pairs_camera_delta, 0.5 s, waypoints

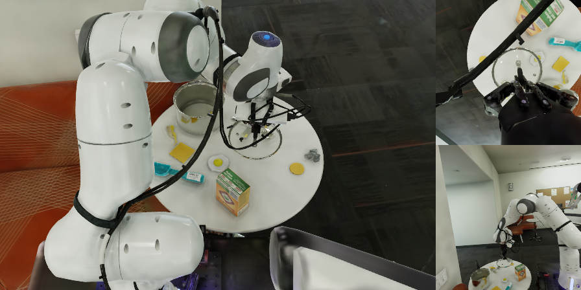R 115 -50 1272, 0 59 81, -99 -10 8, 15. Camera 1125, 0 -62 -78

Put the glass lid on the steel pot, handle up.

position x=-134 y=-134 z=+48 rotation rx=-1.3 ry=+0.3 rz=+0.6 grip=-14
